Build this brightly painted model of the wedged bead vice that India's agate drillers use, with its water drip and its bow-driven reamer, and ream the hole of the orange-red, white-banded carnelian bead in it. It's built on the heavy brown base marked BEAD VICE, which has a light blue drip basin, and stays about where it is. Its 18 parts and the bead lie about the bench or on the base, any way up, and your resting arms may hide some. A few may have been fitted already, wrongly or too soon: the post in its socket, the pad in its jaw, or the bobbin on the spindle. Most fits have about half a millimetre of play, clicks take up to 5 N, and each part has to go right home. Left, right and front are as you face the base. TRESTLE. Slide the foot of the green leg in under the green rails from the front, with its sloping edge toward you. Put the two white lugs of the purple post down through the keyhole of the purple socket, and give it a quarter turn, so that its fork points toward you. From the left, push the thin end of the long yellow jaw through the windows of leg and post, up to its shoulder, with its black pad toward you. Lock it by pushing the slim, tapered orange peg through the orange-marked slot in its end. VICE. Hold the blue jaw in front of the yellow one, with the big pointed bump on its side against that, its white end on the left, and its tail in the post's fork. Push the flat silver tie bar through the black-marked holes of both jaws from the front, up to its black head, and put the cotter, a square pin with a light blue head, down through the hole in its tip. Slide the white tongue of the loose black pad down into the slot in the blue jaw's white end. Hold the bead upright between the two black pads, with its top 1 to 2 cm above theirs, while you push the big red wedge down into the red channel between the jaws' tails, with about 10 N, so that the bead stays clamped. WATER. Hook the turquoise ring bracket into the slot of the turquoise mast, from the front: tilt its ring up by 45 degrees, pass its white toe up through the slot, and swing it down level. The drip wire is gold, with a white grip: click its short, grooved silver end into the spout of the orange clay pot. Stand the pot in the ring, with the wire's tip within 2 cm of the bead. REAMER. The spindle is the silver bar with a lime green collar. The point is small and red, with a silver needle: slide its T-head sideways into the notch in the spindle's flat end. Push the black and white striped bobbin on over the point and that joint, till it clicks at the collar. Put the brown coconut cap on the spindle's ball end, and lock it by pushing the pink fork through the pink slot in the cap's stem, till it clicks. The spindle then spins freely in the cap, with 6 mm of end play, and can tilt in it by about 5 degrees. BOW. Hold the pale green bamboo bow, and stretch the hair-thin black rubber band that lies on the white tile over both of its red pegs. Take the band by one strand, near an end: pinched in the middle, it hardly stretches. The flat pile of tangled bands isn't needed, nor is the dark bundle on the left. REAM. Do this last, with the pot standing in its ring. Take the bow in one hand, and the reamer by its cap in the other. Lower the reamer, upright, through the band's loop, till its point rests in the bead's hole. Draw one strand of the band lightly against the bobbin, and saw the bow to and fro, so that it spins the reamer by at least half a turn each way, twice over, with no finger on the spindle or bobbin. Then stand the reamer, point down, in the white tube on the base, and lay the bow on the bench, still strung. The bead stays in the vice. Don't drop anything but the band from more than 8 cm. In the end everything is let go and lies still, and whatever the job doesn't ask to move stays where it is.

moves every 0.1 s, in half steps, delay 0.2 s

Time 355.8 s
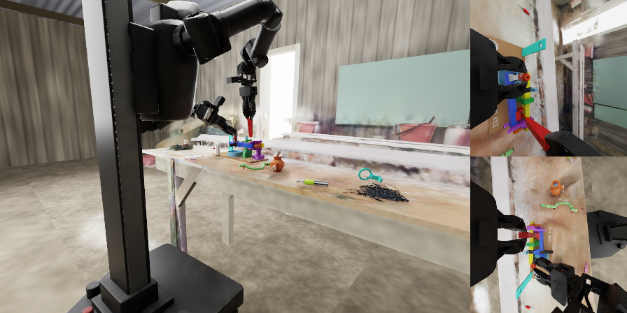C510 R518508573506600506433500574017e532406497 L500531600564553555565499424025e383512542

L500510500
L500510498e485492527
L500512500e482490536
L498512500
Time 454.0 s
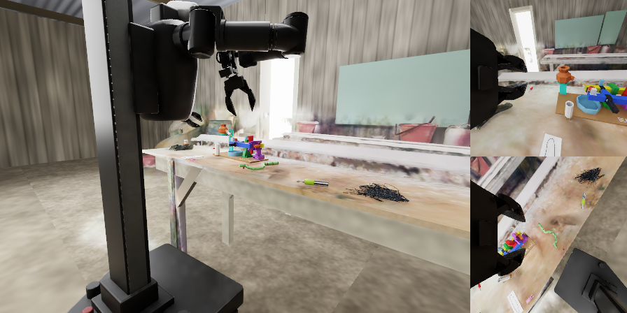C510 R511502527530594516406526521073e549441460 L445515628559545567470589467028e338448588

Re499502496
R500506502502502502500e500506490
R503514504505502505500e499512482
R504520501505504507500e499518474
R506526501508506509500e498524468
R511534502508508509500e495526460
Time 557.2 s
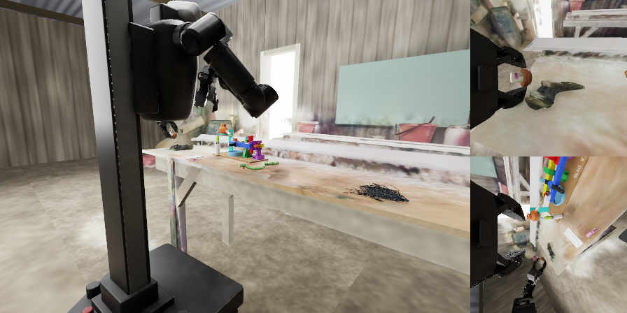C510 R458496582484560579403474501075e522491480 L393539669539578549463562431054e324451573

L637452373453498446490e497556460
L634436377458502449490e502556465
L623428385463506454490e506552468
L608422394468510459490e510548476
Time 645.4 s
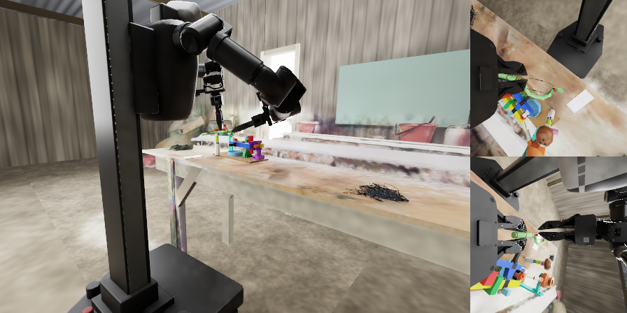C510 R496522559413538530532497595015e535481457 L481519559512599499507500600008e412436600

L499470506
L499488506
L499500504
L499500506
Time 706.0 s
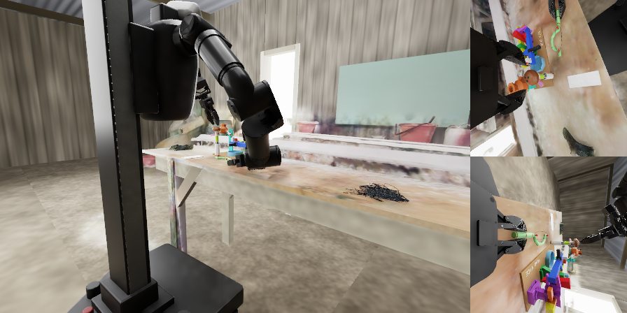C510 R494560541452526584587499549016e509492422 L470517606535591521453498588068e370443604

R500504500 L486472492
R498504500 L489474494
L489476496
L491480496
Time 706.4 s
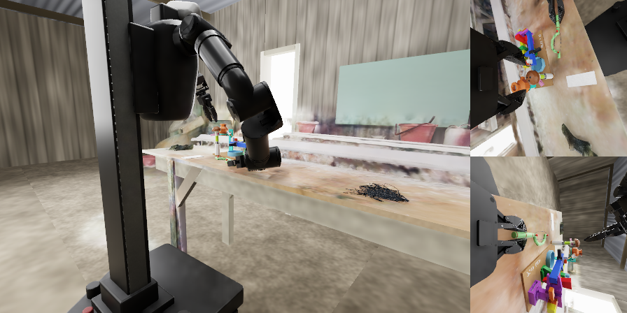C510 R494561541452526584587499549016e509493423 L468513605535591521453498588068e367441603

L491482498
L491482498
L491484498
L493486497
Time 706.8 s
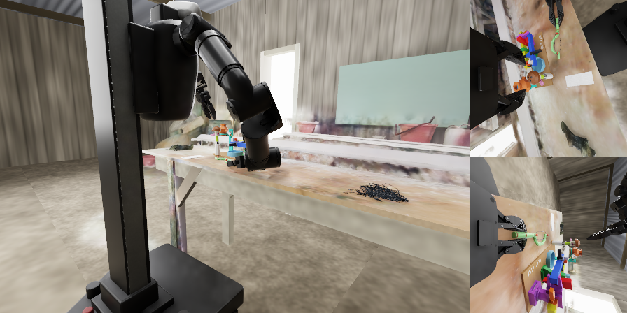C510 R494562541452526584587499549016e509493423 L466509604535591521453498588068e365440603

L495488497
L496488499
L494488499
L494488499
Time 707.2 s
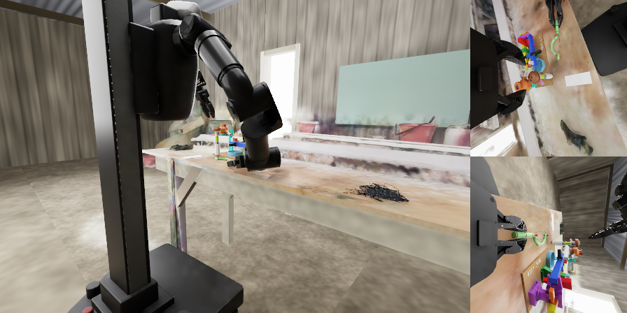C510 R494562541452526584587499549016e509493423 L465507603535591521453498588068e364439602

L496490499
L496490499
L496490499
L496490499
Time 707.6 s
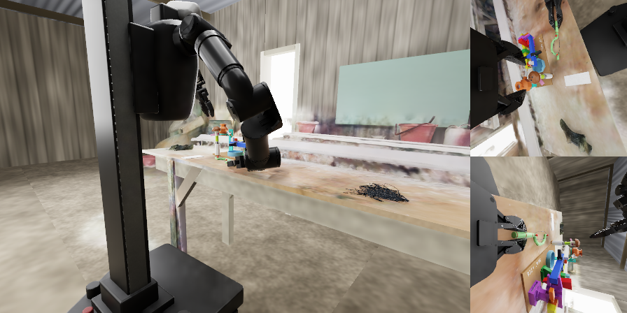C510 R493562541452526584587499549016e509493423 L464506602535591521453498588068e363438602

L496490499
L496490499
L496490499
L496490499
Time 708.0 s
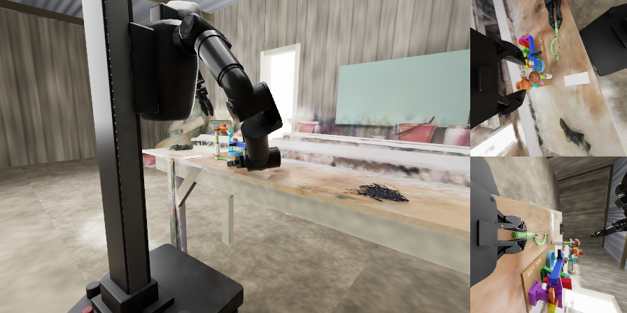C510 R493562541452526584587499549016e509493423 L463504602535591521453498588068e362438602

L494490499
L496492499
L498494500
L500496502
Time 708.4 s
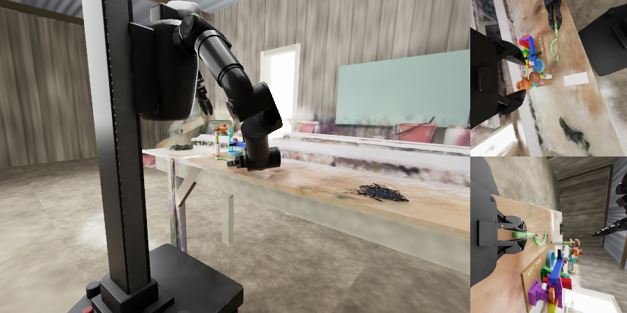C510 R493562541452526584587499549016e509493423 L462503601535591521453498588068e361437602

hold
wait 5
R500500500500500502517
R500500500500500502517
R502500500498500500515
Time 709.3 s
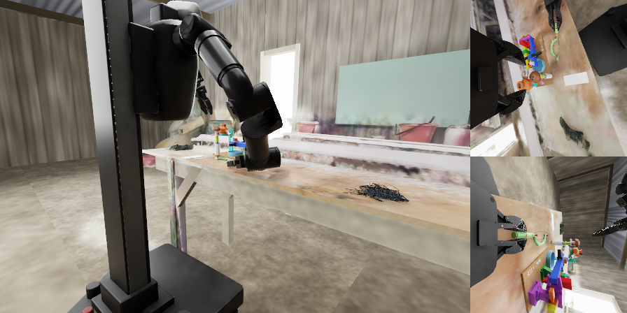C510 R493562541452526584587499550016e509493423 L462502601536591521453498588068e361437601

R502500500498500500506
hold
hold
hold
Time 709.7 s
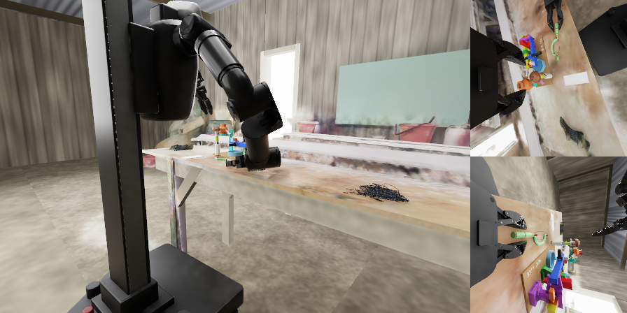C510 R494561541452526584587500550031e509493423 L462502601536591521453498588068e361437601

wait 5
R501490496
R504478491
R508474488
R508474486
R506478489
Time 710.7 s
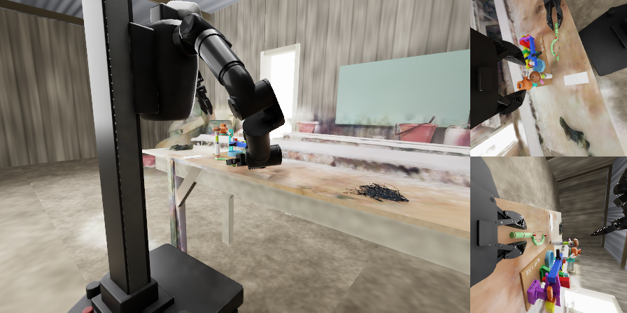C510 R494559540452526584587500550031e510491421 L462502601536591521453498588068e361437601

R506478489
R508476488
R508474488
R508474490
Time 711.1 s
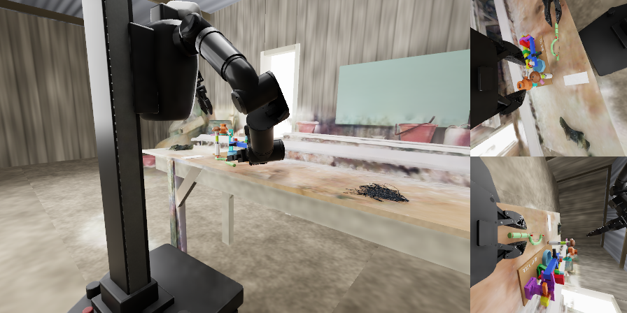C510 R495554538452526584587500550031e513487418 L462502601536591521453498588068e361437601

R506476491
R506476491
R506476489
R506474489
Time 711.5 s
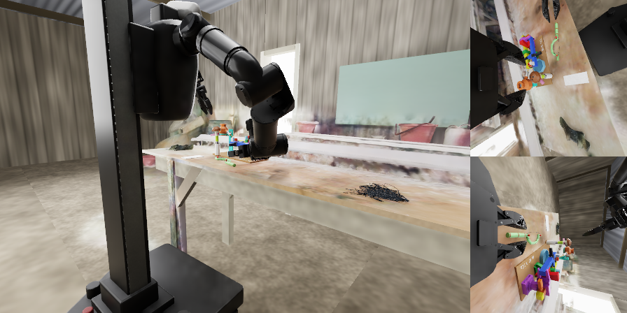C510 R497548536452526584587500550031e516482415 L462502601536591521453498588068e361437601

R506474489
R506476491
R506476491
R506474489
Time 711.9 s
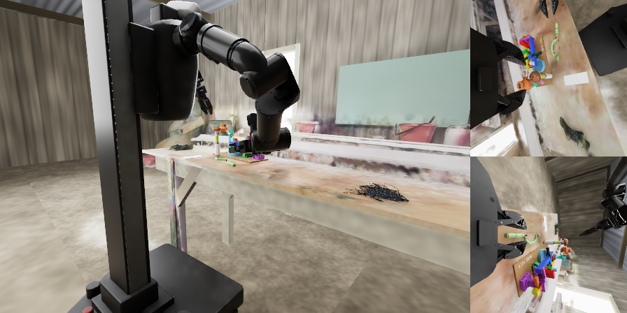C510 R498543534452526584587501550031e519476413 L462502601536591521453498588068e361437601

R506474489
R506474489
R504476491
R503488495
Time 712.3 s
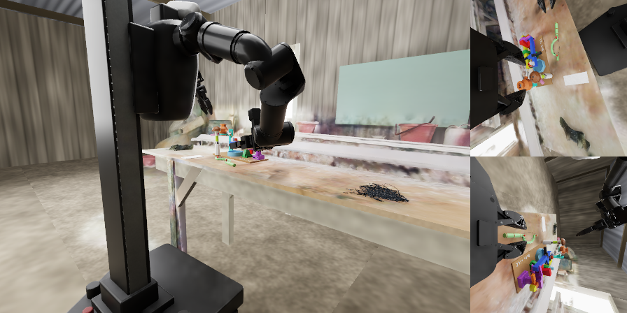C510 R499538532452526584587501550031e521471411 L462502601536591521453498588068e361437601

R502496498
hold
hold
hold
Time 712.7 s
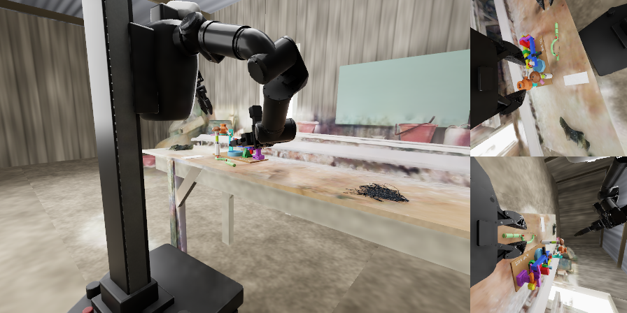C510 R499536531452526584587501550031e523468411 L462502601536591521453498588068e361437601

hold
hold
hold
hold
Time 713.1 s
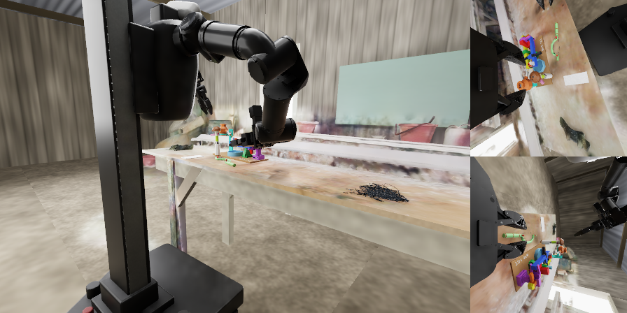C510 R500536531452526584587500550031e523468411 L462502601536591521453498588068e361437601

hold
hold
hold
hold
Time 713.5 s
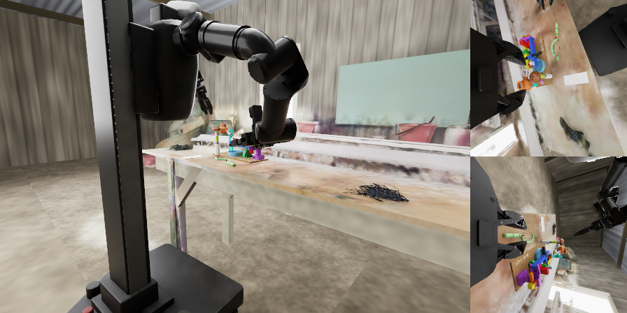C510 R500536531452526584587500550031e523467411 L462502601536591521453498588068e361437601

hold
hold
hold
hold
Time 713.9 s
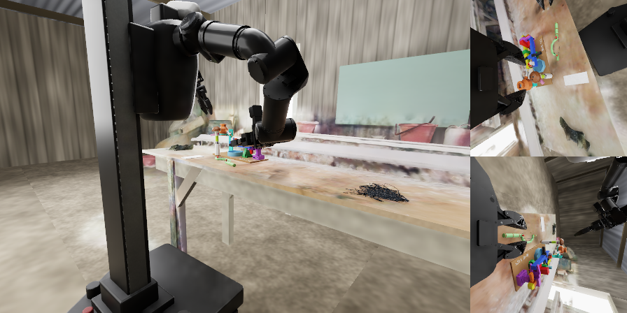C510 R500536531452526584587500550031e523467411 L462502601536591521453498588068e361437601

done
